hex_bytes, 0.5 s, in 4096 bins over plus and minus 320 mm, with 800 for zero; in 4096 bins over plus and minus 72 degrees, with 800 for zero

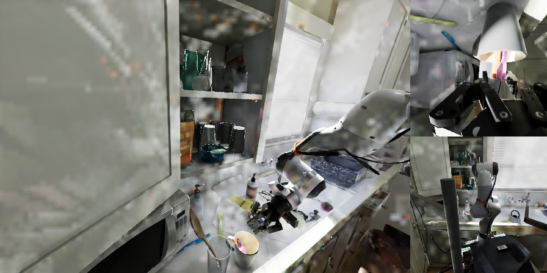R 216 501 459, -82 48 -32, 38 2 -93, 36. Camera 827, 1 27 96, 100 -4 0

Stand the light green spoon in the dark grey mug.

8847517D56EDAB2580968
